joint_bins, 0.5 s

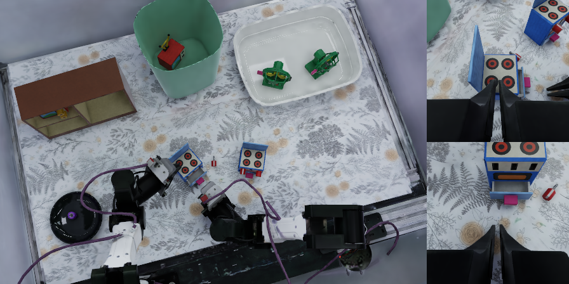R joints 74 108 44 27 41 27, 211 69 32, 80 40 -45, 44 -90 -1, 6. L joints -11 84 29 27 51 21, 307 123 102, 41 -86 -30, -90 -43 1, 4. Camera 57 88 1387, 22 -6 -97, -27 -96 0

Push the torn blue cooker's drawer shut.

108 135 139 130 115 118 16 126 137 125 142 126 127 9
